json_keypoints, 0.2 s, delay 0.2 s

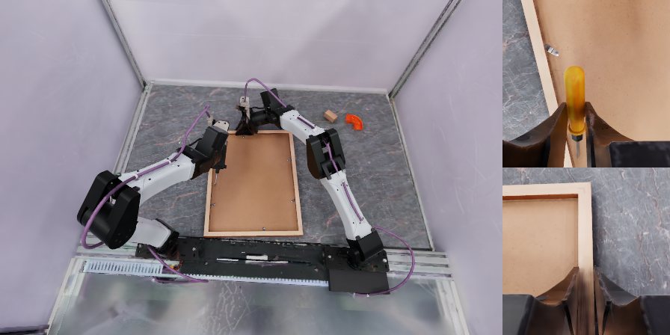R 482 117 29, -6 92 -40, 100 5 -3, 15. L 303 166 97, 66 -8 -75, -13 -99 0, 16. Camera -166 33 910, 48 2 -88, 6 -100 1
{"right": {"points": [489.3, 7.5, 76.6, 464.7, 116.5, 29.7, 499.3, 118.3, 28.5]}, "left": {"points": [223.6, 175.4, 186.7, 300.5, 148.2, 96.9, 304.9, 183.5, 97.0]}}

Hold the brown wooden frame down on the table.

{"right": {"points": [500.6, -9.1, 76.1, 491.4, 100.4, 26.9, 511.4, 100.0, 26.3]}, "left": {"points": [223.6, 175.5, 186.4, 301.5, 155.9, 96.8, 304.0, 175.7, 96.9]}}
